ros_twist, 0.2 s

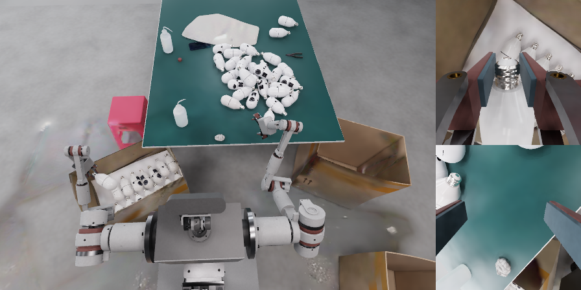R 589 -291 91, 53 19 -83, -75 -35 -56, 77. L 395 627 -52, 5 11 -99, 87 -50 -1, 25. Camera -118 -49 1188, 48 -2 -88, -4 -100 0

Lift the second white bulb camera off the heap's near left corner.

right_twist: {linear: {x: 0.243, y: 0.147, z: 0.017}, angular: {x: 0.73, y: 0.12, z: -0.91}}
right_gripper: {position: 0.077}
left_twist: {linear: {x: -0.125, y: 0.077, z: -0.222}, angular: {x: 0.11, y: 0.22, z: -0.65}}
left_gripper: {position: 0.000}
